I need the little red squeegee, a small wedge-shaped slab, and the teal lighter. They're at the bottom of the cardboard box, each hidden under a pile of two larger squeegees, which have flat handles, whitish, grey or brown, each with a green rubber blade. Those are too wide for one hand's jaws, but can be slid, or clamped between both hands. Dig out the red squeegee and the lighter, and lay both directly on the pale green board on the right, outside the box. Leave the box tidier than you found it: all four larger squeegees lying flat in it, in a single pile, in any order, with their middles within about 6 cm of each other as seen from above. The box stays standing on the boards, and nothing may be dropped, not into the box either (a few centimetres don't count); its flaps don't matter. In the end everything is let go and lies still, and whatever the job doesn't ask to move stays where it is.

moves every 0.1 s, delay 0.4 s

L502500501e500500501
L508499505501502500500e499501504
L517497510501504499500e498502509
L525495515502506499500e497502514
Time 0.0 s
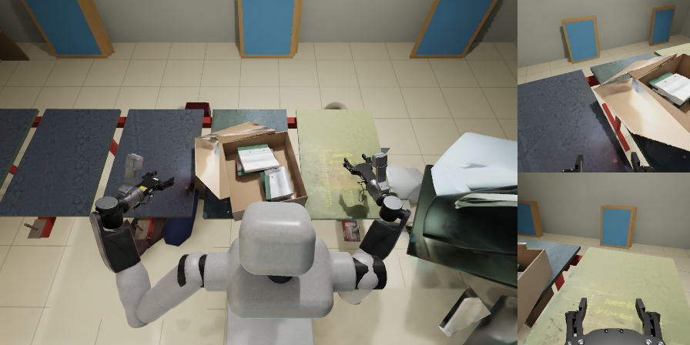C561 R593734398478528593597501523070e578759275 L405729376531557576592501461070e405735261

L533494519503508499500e496502518
L541493521503510499500e495502522
L548490522503511499500e494501526
L553488521503512500500e494500529
L558488520503513501500e494498531
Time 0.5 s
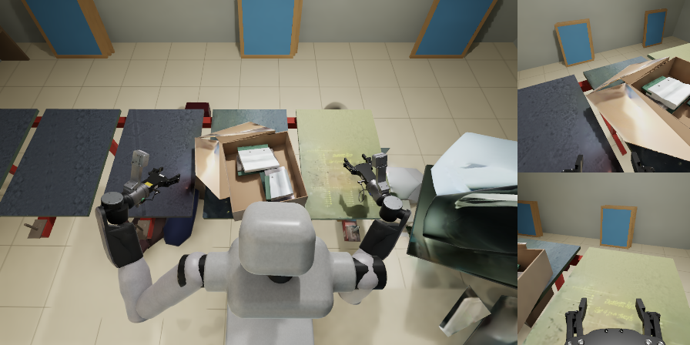C561 R593734398478528593597501523070e578759275 L413728380536555575590501456070e404736265

L561487517504514502500e493496532
L563488513503514503500e493493533
L563489509503514504500e493491534
L561491505503514505500e493488534
L558495500502514506500e493485533
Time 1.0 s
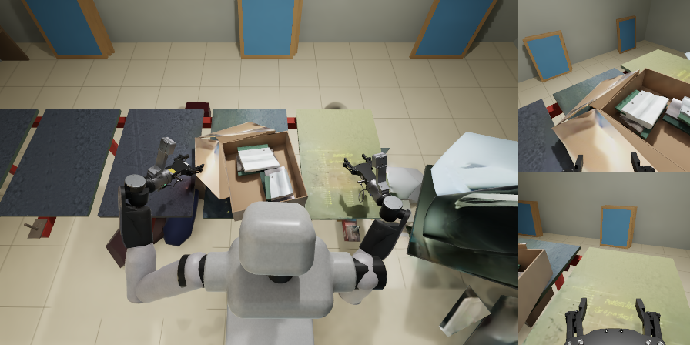C561 R593734398478528593597501523070e578759275 L438724390551552569579503439070e401735278

L554499496501513508500e492482532
L549502494501512509500e492479530
L543505492501511510500e493478527
L535509490500509511500e493477524
L529512489500508511500e493476521
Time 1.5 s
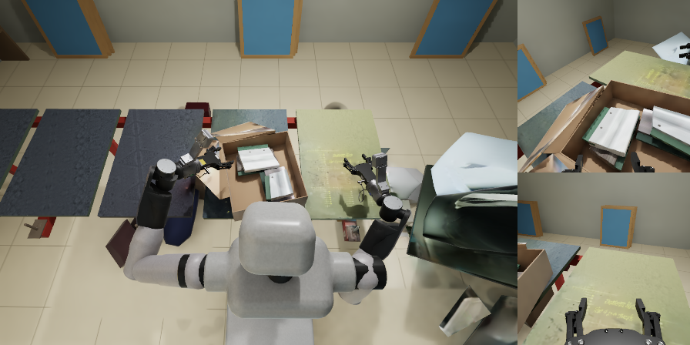C561 R593734398478528593597501523070e578759275 L468721393562554557562511422070e398730294

L522514489500507511500e493476517
L515516489500506511500e494476514
L509517490499504511500e494477511
L504518491499503510500e495478509
L500516493499502510500e495479507
